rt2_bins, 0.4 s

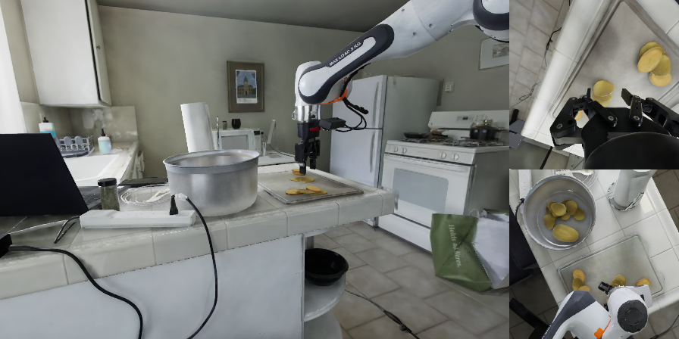R 689 -73 48, 0 -1 -100, -10 99 -1, 73. Camera 219 692 243, 67 -71 -21, -73 -68 -3

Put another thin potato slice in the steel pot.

0 130 128 116 128 128 132 27
